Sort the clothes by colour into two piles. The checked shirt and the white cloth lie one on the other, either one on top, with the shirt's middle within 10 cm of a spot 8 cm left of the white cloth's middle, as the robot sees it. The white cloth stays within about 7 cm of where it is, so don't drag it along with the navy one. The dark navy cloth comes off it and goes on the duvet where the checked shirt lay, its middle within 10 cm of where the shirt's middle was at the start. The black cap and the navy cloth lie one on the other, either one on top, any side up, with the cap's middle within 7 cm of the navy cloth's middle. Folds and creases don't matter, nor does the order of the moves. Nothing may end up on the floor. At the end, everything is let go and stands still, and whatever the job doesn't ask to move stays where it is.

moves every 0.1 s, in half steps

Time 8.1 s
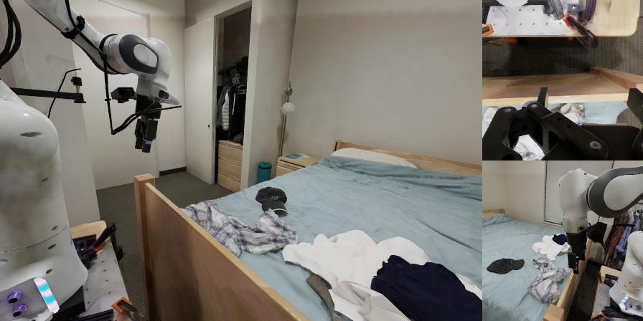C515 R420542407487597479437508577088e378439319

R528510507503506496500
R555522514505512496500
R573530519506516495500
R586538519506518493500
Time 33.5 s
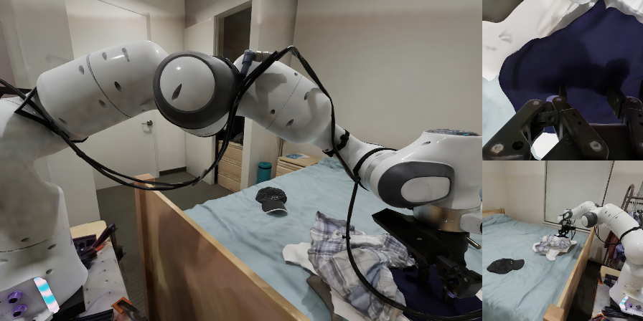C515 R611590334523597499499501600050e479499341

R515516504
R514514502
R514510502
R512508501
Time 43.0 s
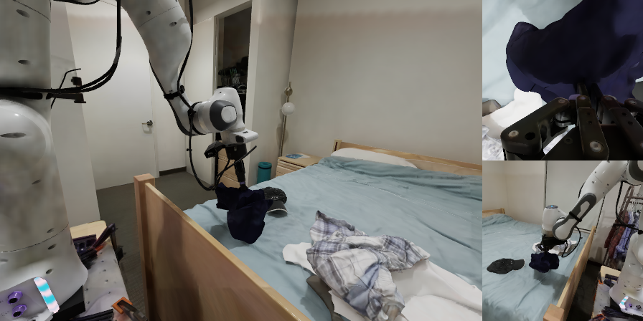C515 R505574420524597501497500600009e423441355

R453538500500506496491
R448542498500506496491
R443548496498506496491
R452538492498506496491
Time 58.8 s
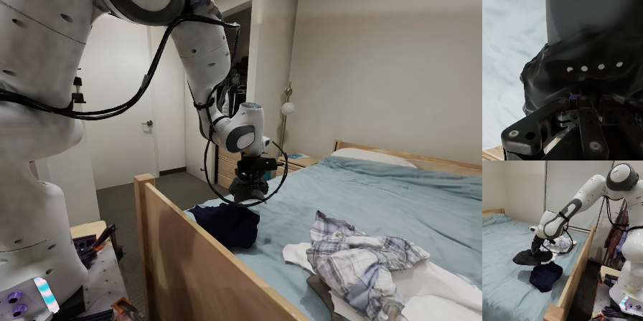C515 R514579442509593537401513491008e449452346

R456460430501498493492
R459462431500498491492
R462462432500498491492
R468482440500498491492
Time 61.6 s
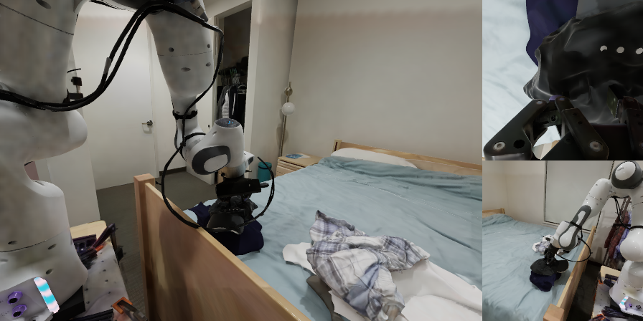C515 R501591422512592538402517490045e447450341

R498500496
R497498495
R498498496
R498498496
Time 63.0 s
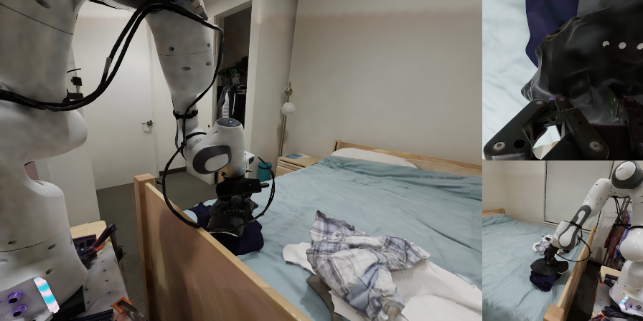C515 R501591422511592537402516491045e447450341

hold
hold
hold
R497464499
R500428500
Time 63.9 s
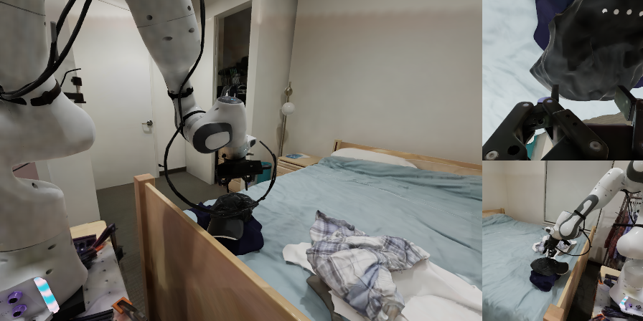C515 R500575422511592537401515492070e435442335

R502420495499500498523
R506426495500498496514
R511414499502496495506
R515416500502496495500
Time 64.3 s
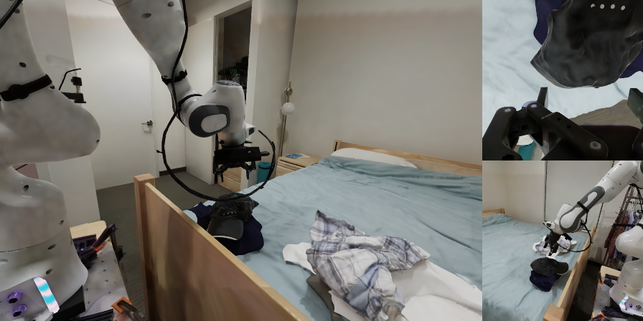C515 R498566421510593535401514491089e426439333

R520432504505498496500
R525448511506498495500
R525458517508500494500
R525462521510500493500
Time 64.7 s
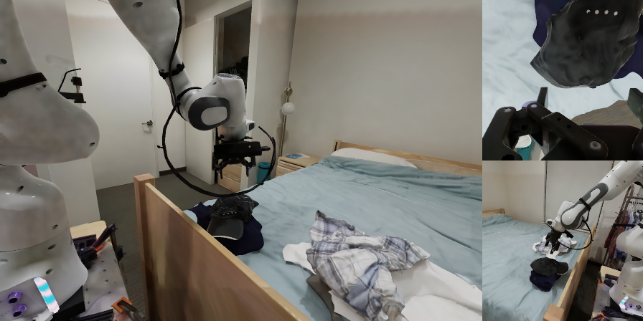C515 R497563419509594533401513491089e422437332

R526462523510500493500
R526462523510500493500
R526462523510500493500
R523468520508500494500
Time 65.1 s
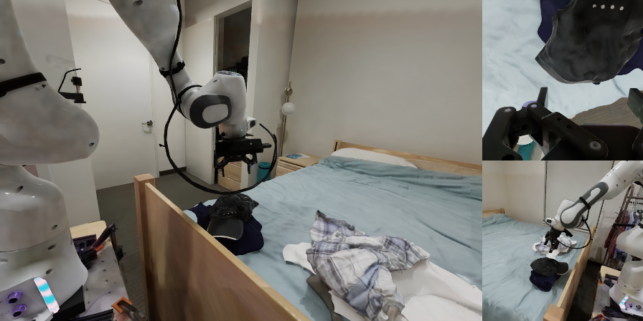C515 R499560420511593535402515491089e422437331

R513478514507500497500
R505490506
hold
hold
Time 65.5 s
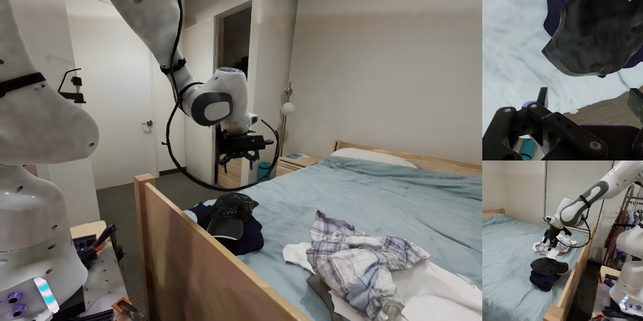C515 R501558422512592537402516492089e422438330

R497504499
R498504496
R498506496
R498506496
R498504496
R499504498
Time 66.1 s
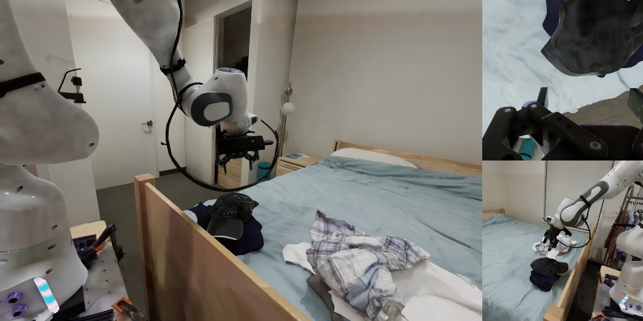C515 R500558422512592537402516492089e422438330

hold
hold
hold
hold
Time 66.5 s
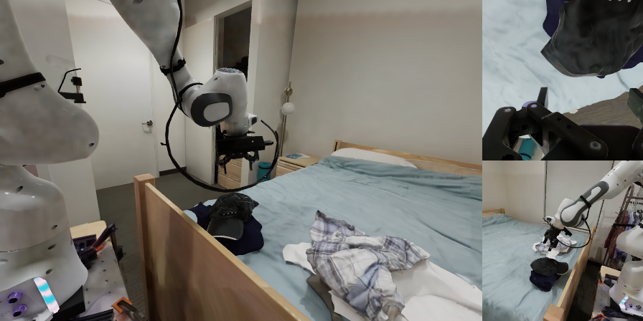C515 R501558421512592537402516491089e422438330

hold
hold
hold
hold
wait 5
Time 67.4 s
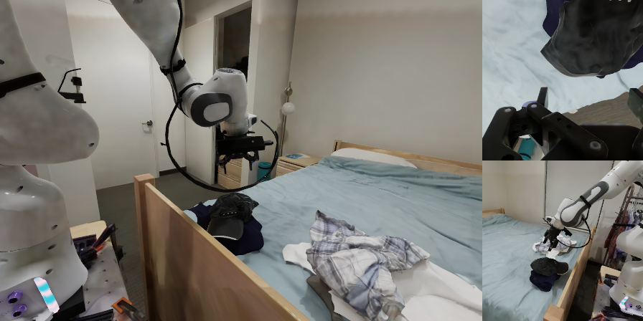C515 R500558421512592537402516491089e422438330

hold
hold
hold
hold
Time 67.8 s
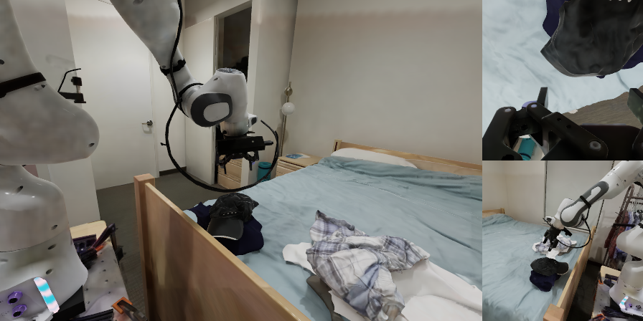C515 R500558421512592537402516491089e422438330

done
